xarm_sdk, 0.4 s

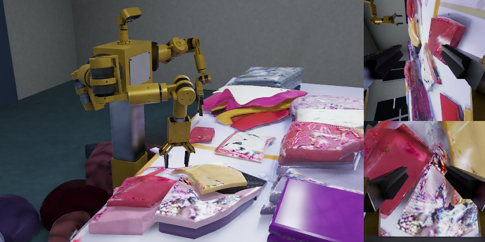R 401 -439 179, -14 21 -97, 85 53 -1, 69. L 234 435 126, 36 -90 -24, -10 22 -97, 70. Camera 903 -1735 877, -32 88 -34, 94 35 0
right.set_servo_cartesian([401.1, -439.3, 179.1, -179.4, -14.4, 121.7])
right.set_gripper_position(647)
left.set_servo_cartesian([233.6, 435.1, 125.6, -104.1, -0.7, -158.2])
left.set_gripper_position(650)

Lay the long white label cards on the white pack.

right.set_servo_cartesian([354.6, -246.8, 124.4, -178.0, -23.7, 137.3])
right.set_gripper_position(657)
left.set_gripper_position(655)
